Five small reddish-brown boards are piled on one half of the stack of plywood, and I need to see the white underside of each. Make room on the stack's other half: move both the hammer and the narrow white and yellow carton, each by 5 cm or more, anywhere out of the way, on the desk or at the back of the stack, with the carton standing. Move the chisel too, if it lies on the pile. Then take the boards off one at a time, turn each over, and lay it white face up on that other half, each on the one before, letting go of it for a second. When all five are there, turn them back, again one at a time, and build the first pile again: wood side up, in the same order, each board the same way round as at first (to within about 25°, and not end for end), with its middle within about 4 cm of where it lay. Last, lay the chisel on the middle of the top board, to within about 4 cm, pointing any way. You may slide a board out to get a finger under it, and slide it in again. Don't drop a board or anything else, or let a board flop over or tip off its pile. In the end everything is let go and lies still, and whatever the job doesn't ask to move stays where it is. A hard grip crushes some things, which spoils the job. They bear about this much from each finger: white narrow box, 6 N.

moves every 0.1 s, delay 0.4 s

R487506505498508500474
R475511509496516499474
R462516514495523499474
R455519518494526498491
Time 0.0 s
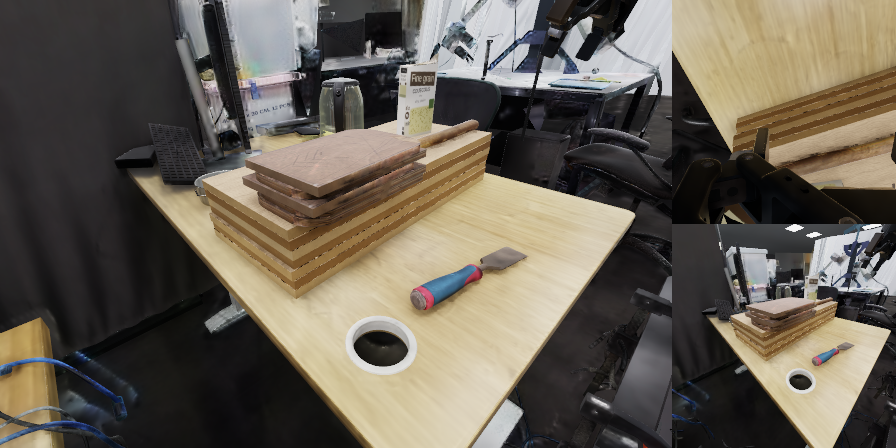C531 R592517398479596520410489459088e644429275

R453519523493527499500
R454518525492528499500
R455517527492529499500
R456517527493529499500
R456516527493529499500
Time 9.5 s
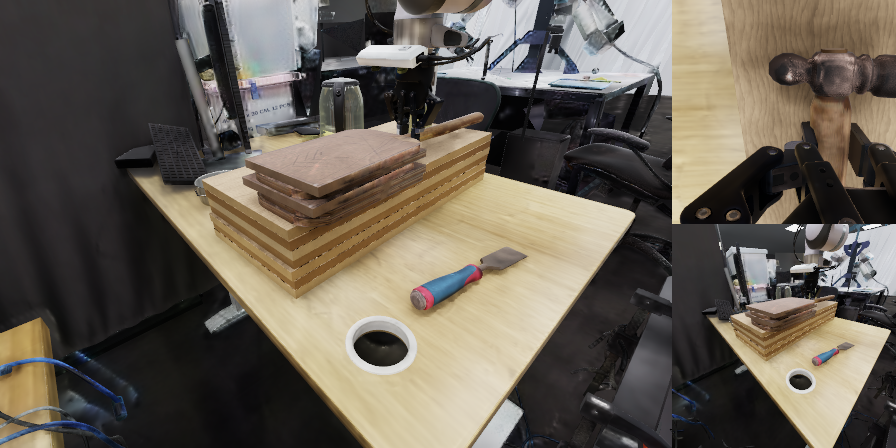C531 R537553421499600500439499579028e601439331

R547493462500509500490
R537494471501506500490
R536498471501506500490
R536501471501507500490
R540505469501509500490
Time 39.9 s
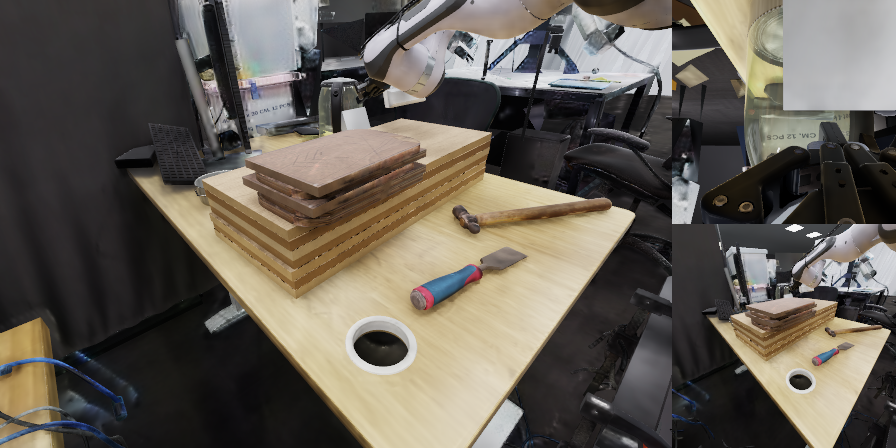C531 R514546508453557567418500443001e591490365

R496495502
R496495501
R497496501
R498498501
hold
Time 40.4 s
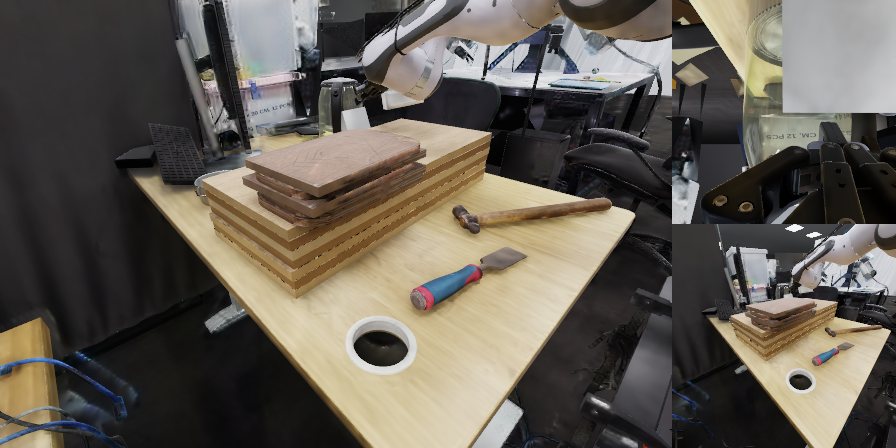C531 R513547509453557568418500443001e591493366

hold
hold
hold
hold
hold
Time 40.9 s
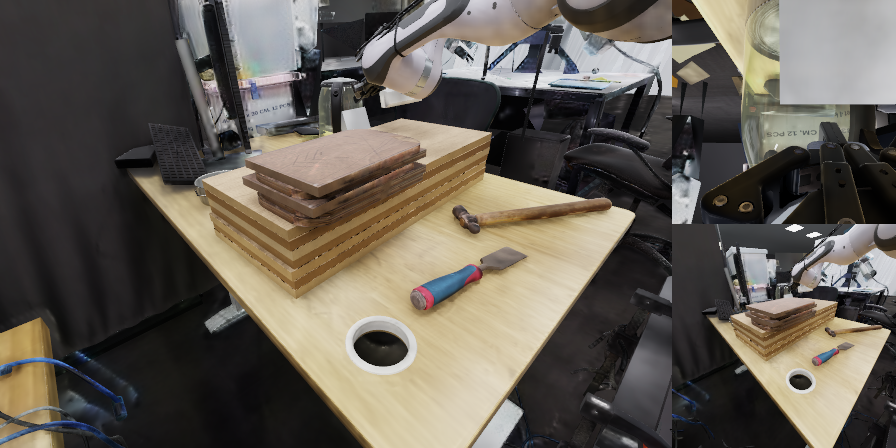C531 R513546509453556568417500444001e590493366

R498501501
R497503502
R496505504
R495506505
R495506506
R495506507
R495505506
R496504506
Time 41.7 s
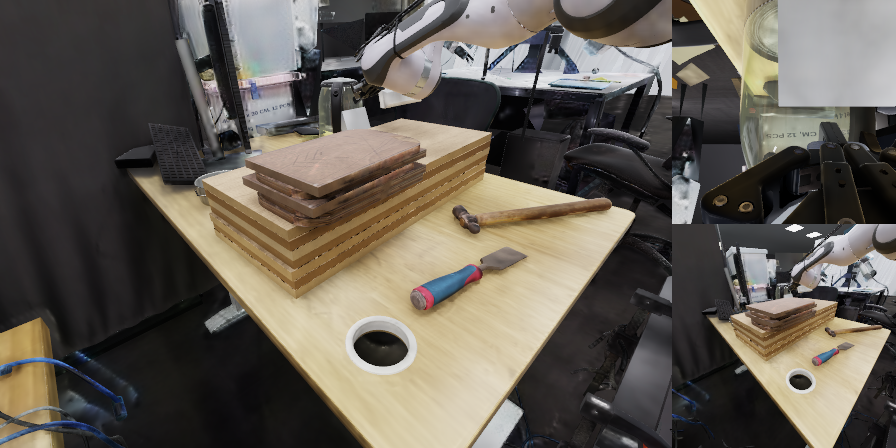C531 R512547510453557568417500444001e590495366

R498503504
R499502503
R500502502
R500502502
R501501502
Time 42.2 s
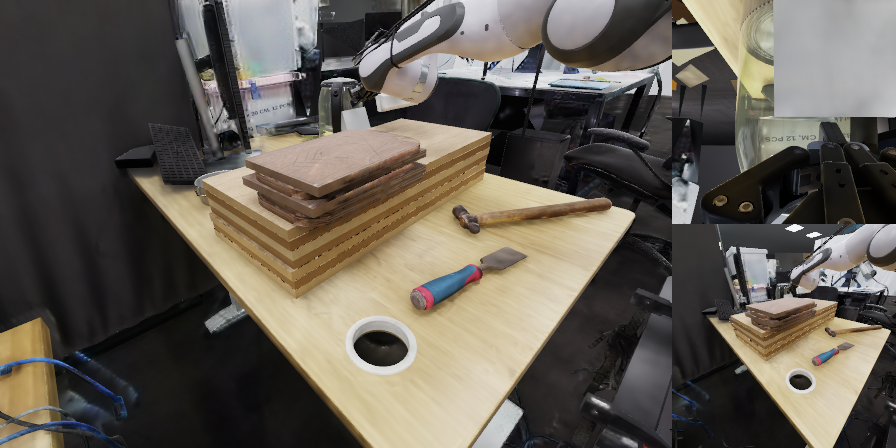C531 R510549511454557568417500444001e589502366

hold
hold
hold
hold
hold
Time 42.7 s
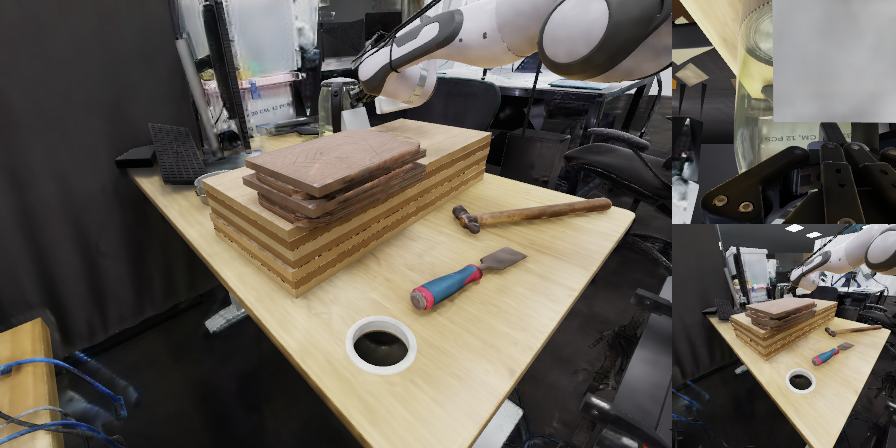C531 R510550512453556568417500444001e588505366

hold
R501501500
hold
R501501499
R501501499
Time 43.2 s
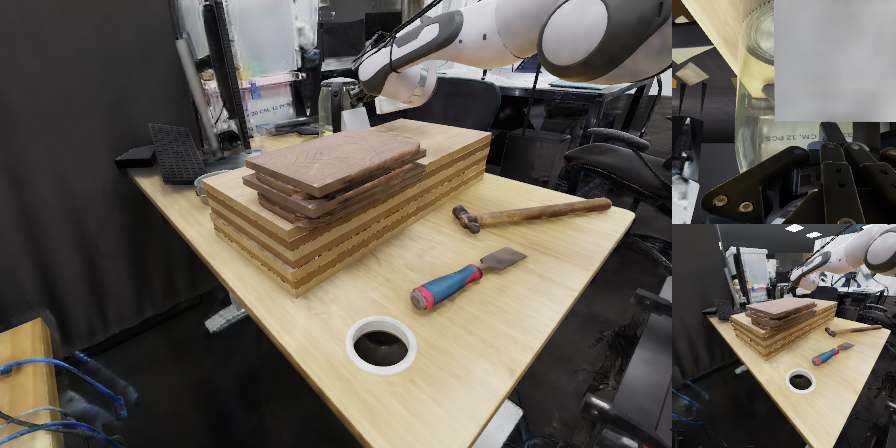C531 R510550512453556568417500444001e588506366

R501501498
R502501498
R502501498
R502501497
R502501497
R502501497
R502500496
R501499495
R501499495
R501500496
R502501497
R502502498
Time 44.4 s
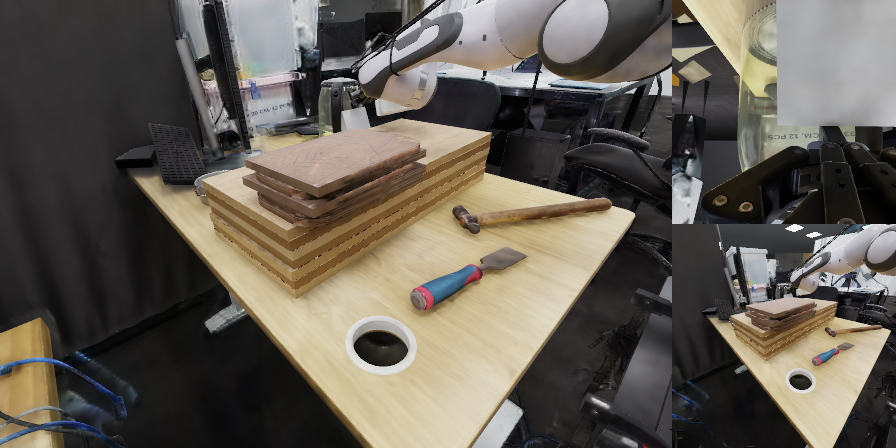C531 R511551512454555569417500444001e588505366

R502502498
R502502498
R501502499
R501502499
hold
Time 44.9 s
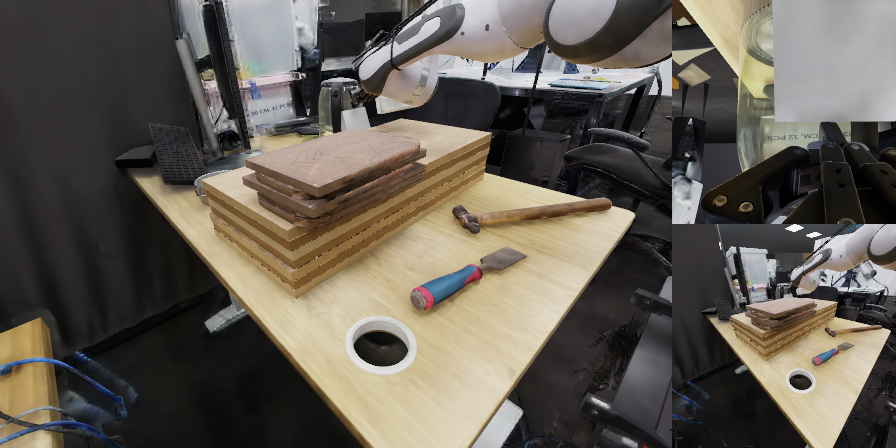C531 R511550511454556569417499445001e589501366

hold
hold
hold
hold
hold
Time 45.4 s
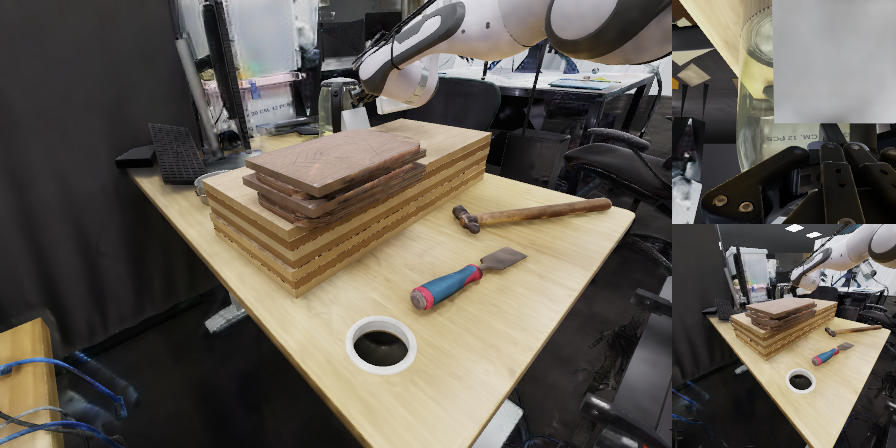C531 R511550510454556569417499444001e589500366

hold
hold
hold
R500501499
hold
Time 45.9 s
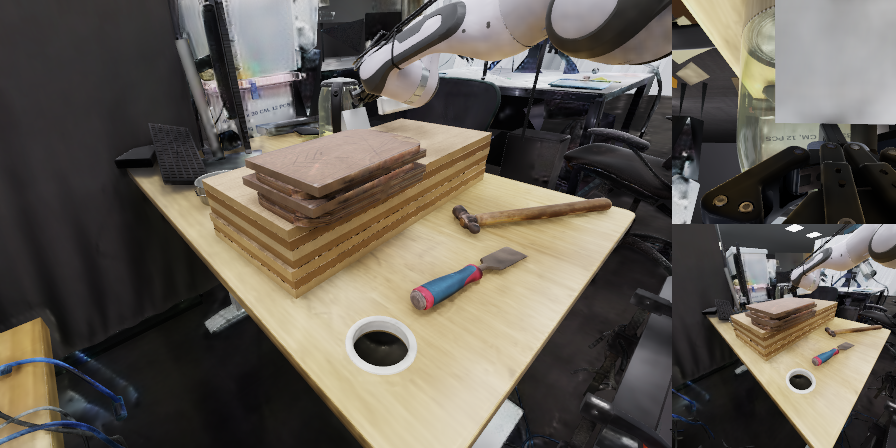C531 R511550510453556568417500444001e589500366

R501501499
R501501498
R501500498
R501500498
R502501498
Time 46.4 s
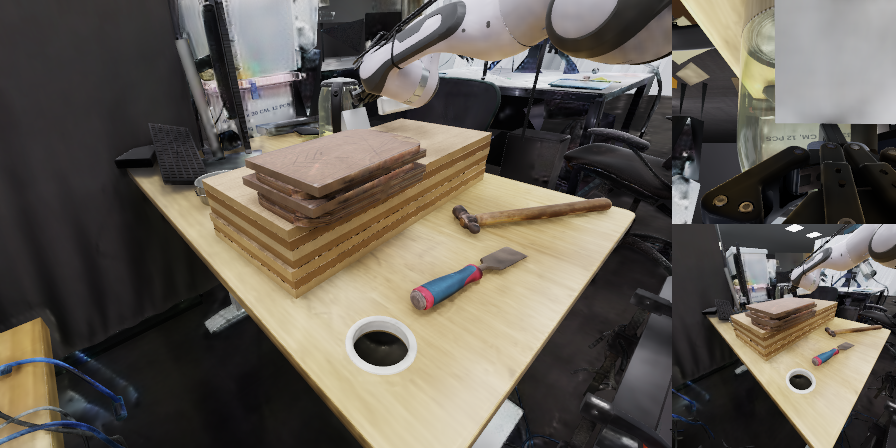C531 R511550510453556568417500444001e589500366

R502501498
R502501498
R501501498
R502501498
R502501498
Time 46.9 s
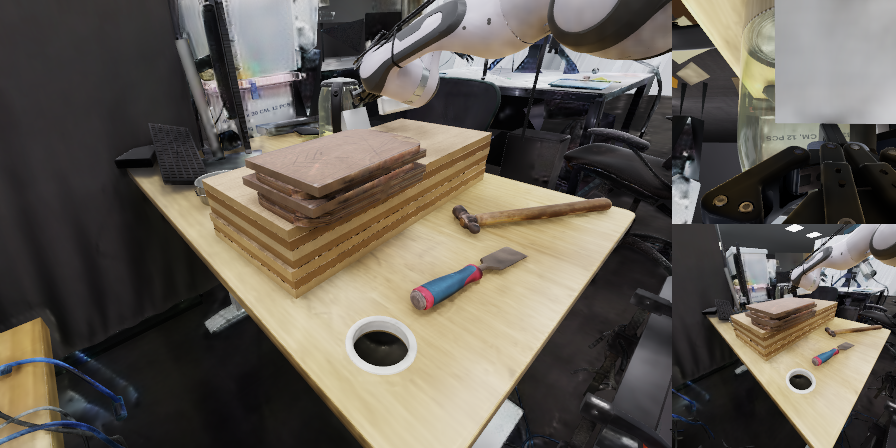C531 R511550510453556569417500444001e589498366

R502501498
R502501498
R502501498
R501501498
R501501499
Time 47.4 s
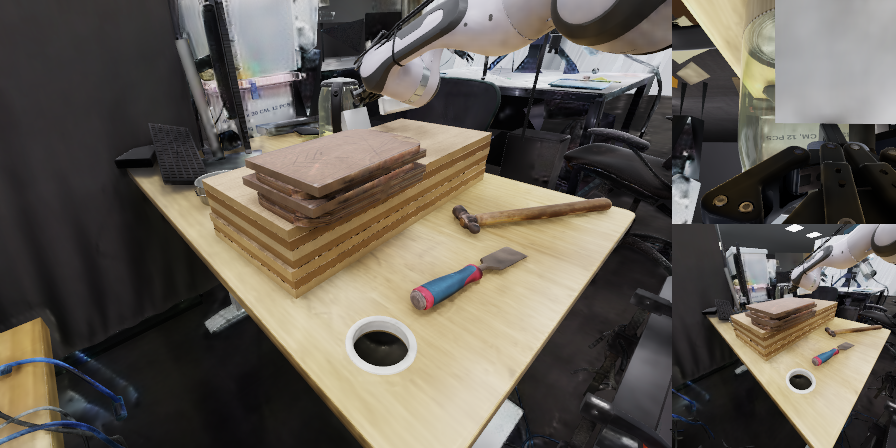C531 R512550509453556569417500444001e590497366

hold
hold
hold
hold
R501501499
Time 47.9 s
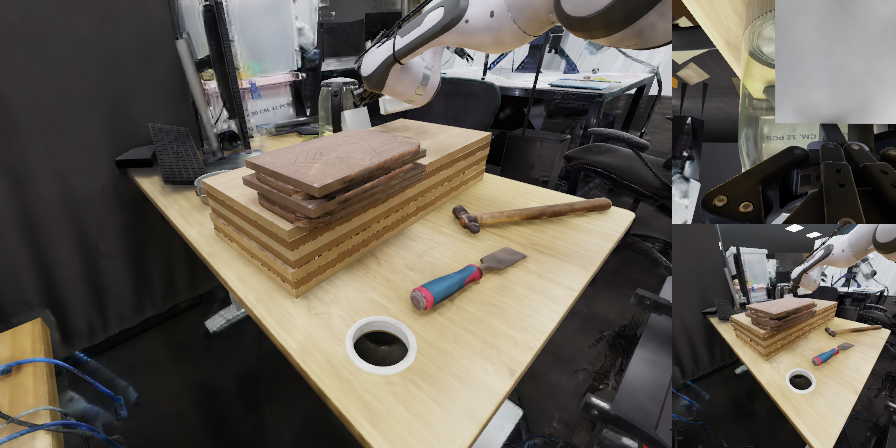C531 R512550509453556568417500444001e590495366

R501501498
R502501498
R502501497
R502500497
R502500497
R502500497
R502500497
R503500497
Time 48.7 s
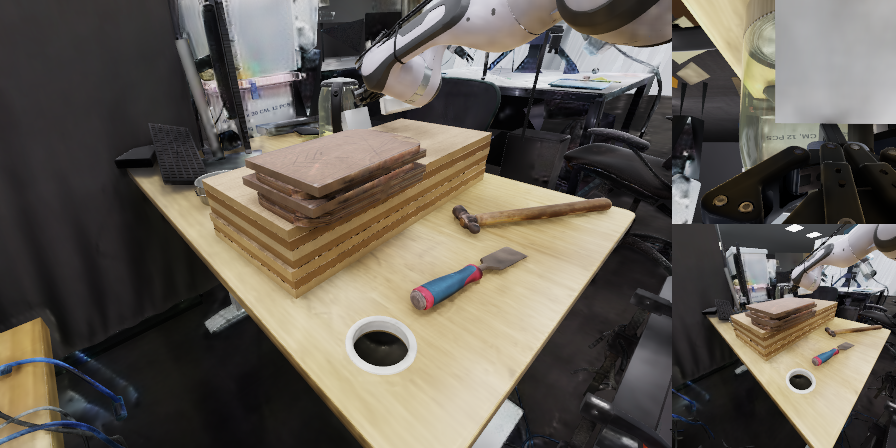C531 R513550508453556569417500444001e590494366

R503500497
R503500497
R503501497
R503501497
R503501497
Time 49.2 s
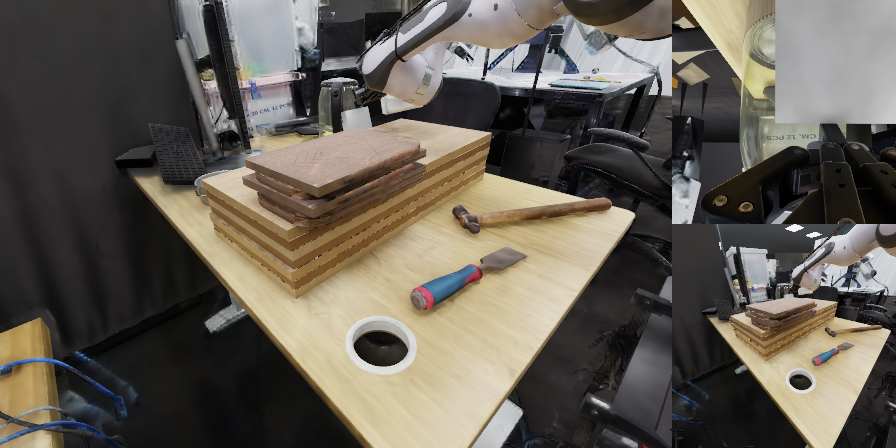C531 R513549508453556568417500444001e591492366

R503501497
R503501497
R503501497
R504500496
R504500496
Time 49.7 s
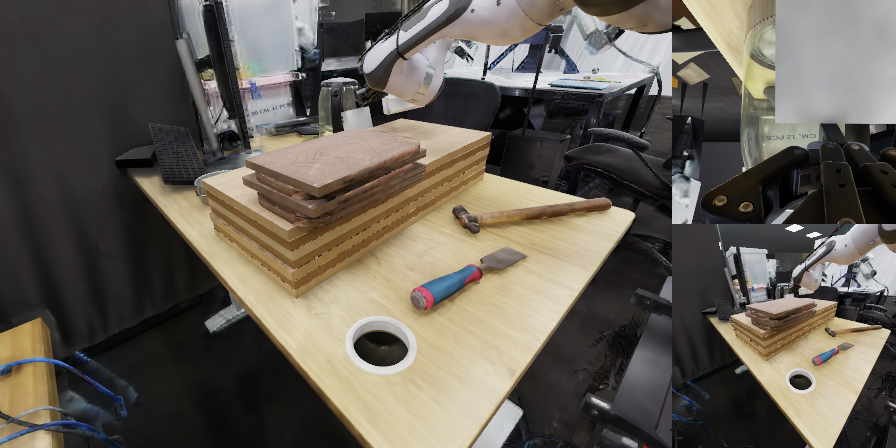C531 R514549507453556569417500444001e592490366

R504500496
R504500496
R504501496
R504501496
R504500496
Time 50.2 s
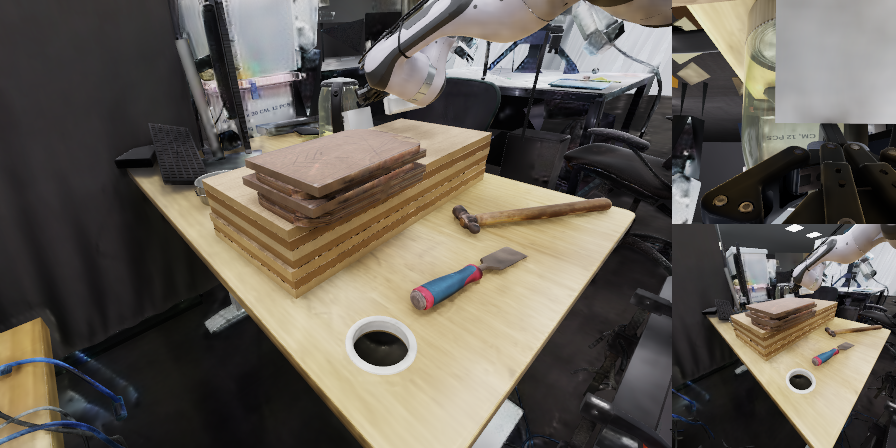C531 R515549505453556569417500444001e593488366

R504500496
R504500496
R504501496
R504501496
R504501496
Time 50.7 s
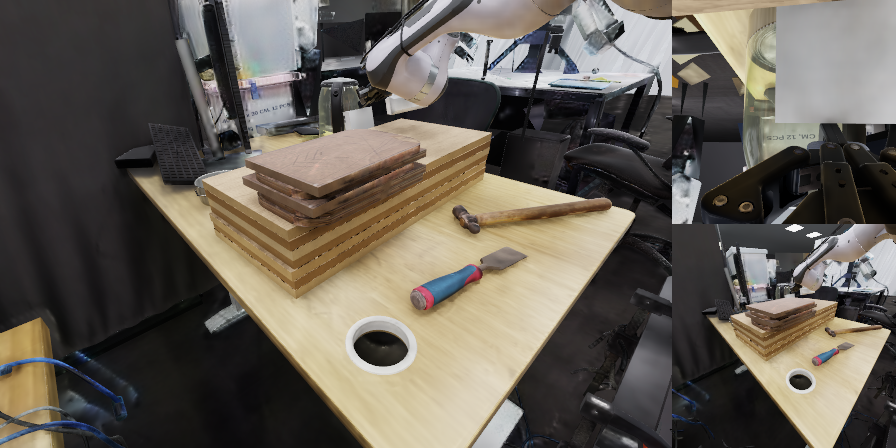C531 R516549504453556569418500443001e594485365

R504501496
R504501496
R505501496
R505501496
R505501496
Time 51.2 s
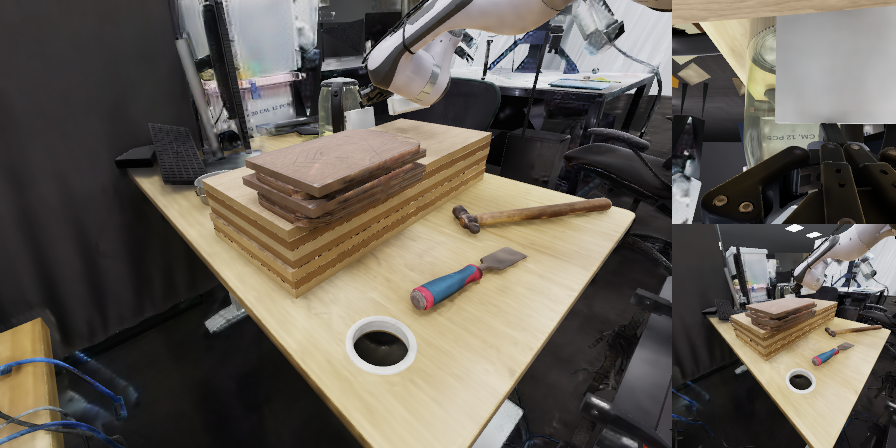C531 R517549503453556569418500443001e595483365

R505501496
R505501495
R505501495
R506502495
R506502496
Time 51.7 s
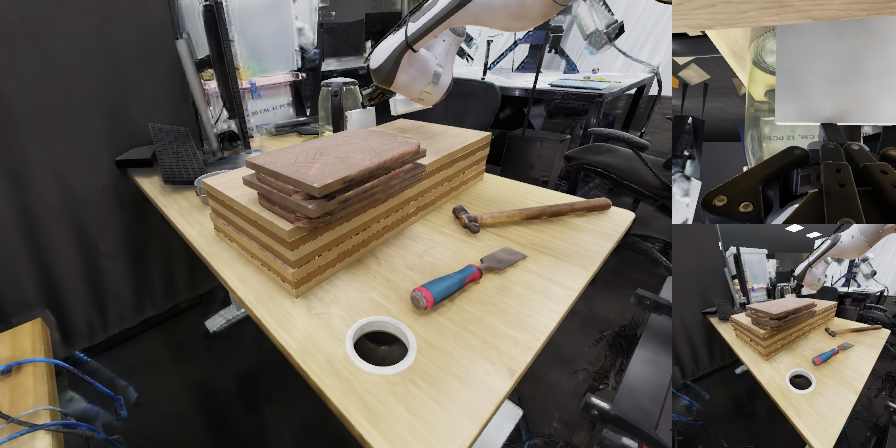C531 R518549501453556569418500443001e596481365

R506502496
R505502496
R505502496
R505502496
R505502496
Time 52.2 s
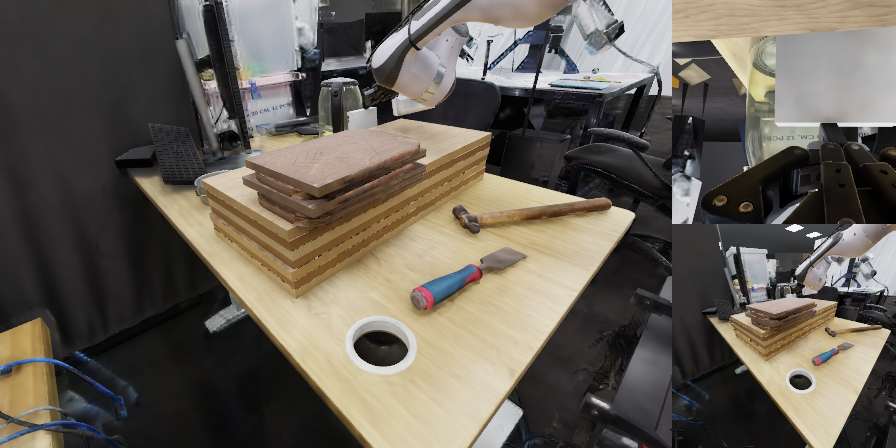C531 R519549499453556569418501443001e597479365

R505502498
R504502499
R503502501
R503502501
R502502502
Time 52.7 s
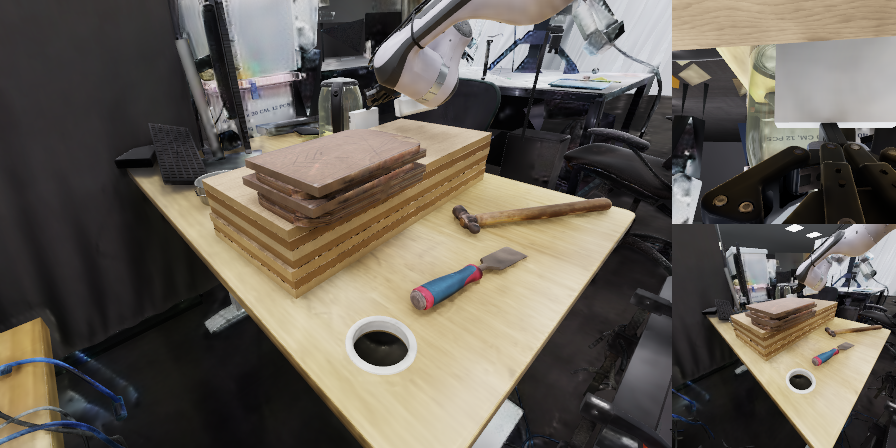C531 R520549498453556569418501443001e599477365

R502502502
R502502502
R501502502
R501502502
R500502501
R500501501
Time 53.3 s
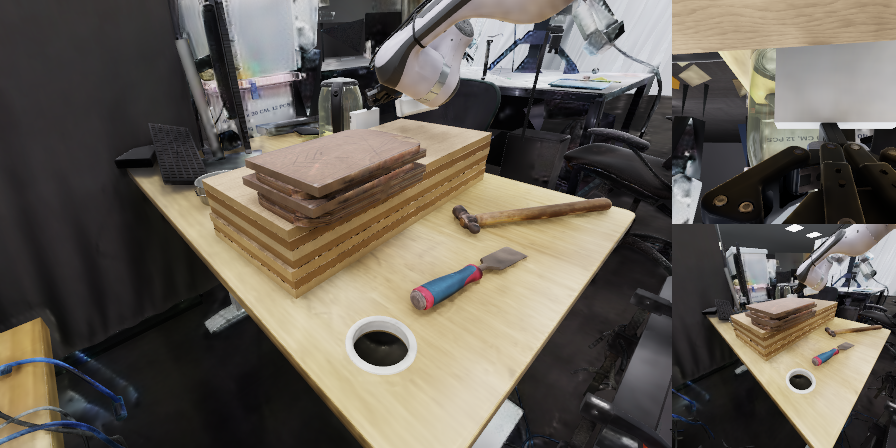C531 R521549497453556568418500443001e599476364

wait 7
R500499501
R500496501
R500492500
R501488499
R502482497
R504476496500499500500
R504473494501496497500
R505472493502494495500
R505477492504489490540
R504483492506484486540
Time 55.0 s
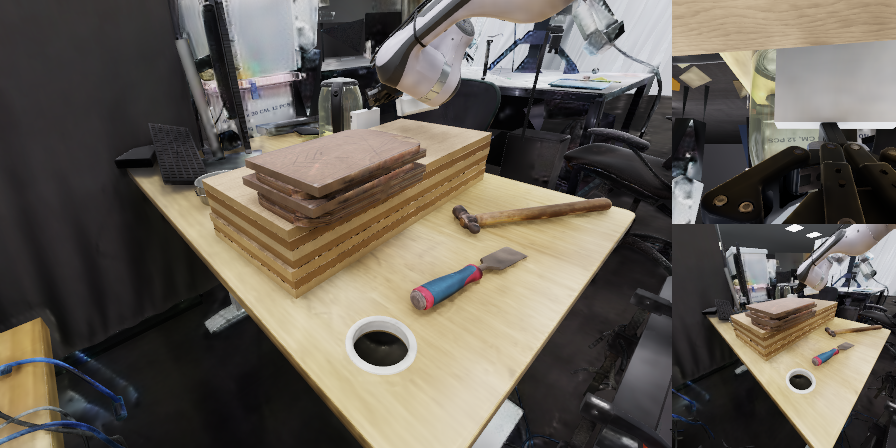C531 R521549497453556568417500444001e600476364

R504488493507481483540
R503491494508480482540
R503492495508479481528
R501492496509479481516
R500490497509478481500
